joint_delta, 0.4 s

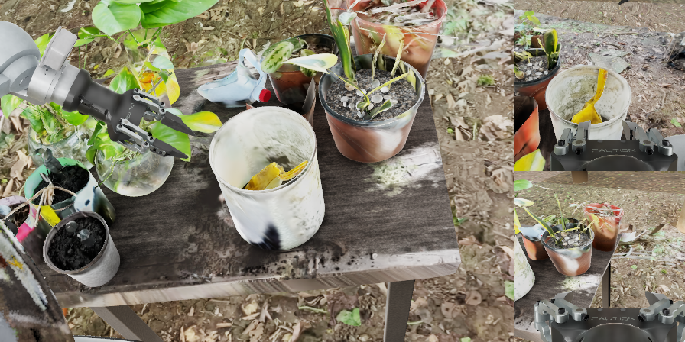R joints -128 29 103 112 64 -34 -34, 417 -460 268, 76 29 -58, 35 -94 -2, 101. L joints 141 37 -104 -85 -62 10 63, 491 84 246, -7 -78 -63, -100 6 4, 47. Camera -4 -198 867, 57 20 -80, 11 -98 -17

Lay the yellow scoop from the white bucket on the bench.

L534722492658519440562499
